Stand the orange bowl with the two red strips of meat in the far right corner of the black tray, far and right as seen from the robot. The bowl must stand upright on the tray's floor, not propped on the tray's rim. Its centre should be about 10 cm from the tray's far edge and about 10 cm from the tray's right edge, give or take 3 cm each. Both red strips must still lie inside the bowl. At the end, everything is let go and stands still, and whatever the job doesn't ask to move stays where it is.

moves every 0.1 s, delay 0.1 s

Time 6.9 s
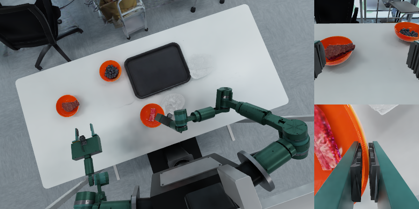C583 R508788257471594515584533457007e588741275 L394770248471536589595500531080e437750114

R500495500e497494505
Re499496504
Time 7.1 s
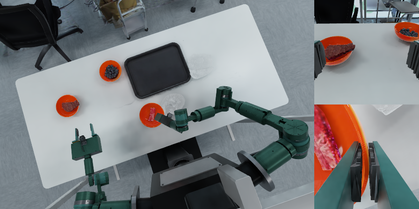C583 R509787256471595515584532457007e587740276 L394770248471536589595500531080e437750114

hold
hold
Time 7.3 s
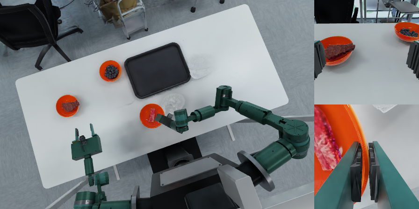C583 R508787257471595515584532457007e587740276 L394770248471536589595500531080e437750114

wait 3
R498500507500501500494e500499501
R493502525500505500494e502499503
